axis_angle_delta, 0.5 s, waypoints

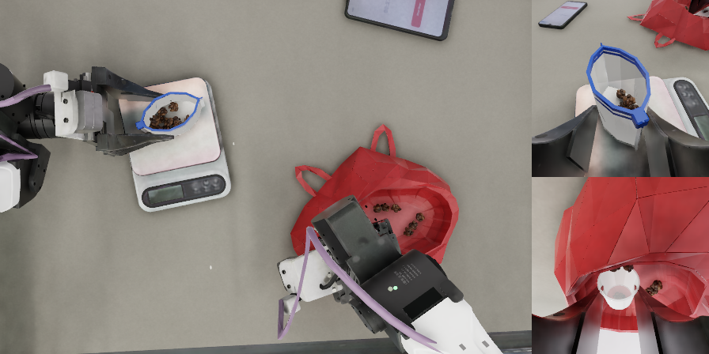R 222 -223 30, 5 -11 -99, 94 33 1, 34. L 396 86 57, 6 -100 -3, -100 -6 0, 49. Camera 302 0 706, 2 -9 -100, 2 -100 9

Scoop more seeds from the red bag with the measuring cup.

right position: -0.5 2.4 0.3; rotation: 0.88 0.48 0.09 3.4; gripper: 2.4
left position: 0.0 0.0 0.0; gripper: 4.5
